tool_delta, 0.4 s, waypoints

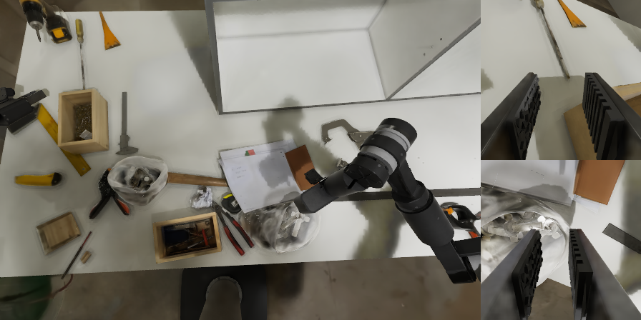R 207 677 85, 0 100 0, 85 -1 52, 17. L -607 766 401, 39 50 77, 89 -43 -17, 28. Camera 870, 3 97 25, 100 -3 0

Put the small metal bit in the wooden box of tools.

R500500500500500500499 L450474533500500555498
